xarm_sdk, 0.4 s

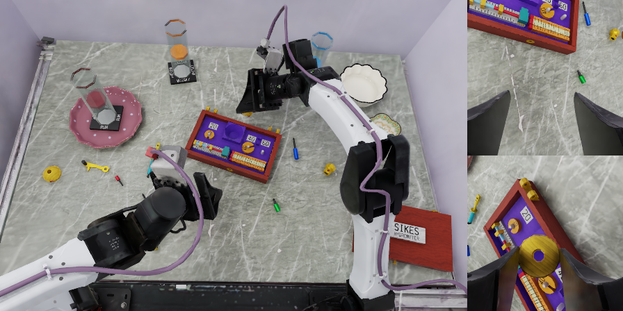R 481 -51 94, 26 71 -66, 43 -69 -58, 43. L 230 47 152, 76 -43 -49, -20 -87 45, 70. Camera 11 12 851, 40 -4 -92, 1 -100 5
right.set_servo_cartesian([480.7, -51.0, 93.6, -138.5, -28.9, 8.9])
right.set_gripper_position(410)
left.set_servo_cartesian([230.0, 47.5, 152.3, 137.2, -48.0, 21.7])
left.set_gripper_position(670)

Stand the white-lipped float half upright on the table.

right.set_servo_cartesian([368.2, -111.3, 131.1, -130.6, 14.1, -11.7])
right.set_gripper_position(272)
left.set_servo_cartesian([240.9, -87.5, 164.4, 103.0, -40.1, 54.9])
left.set_gripper_position(665)
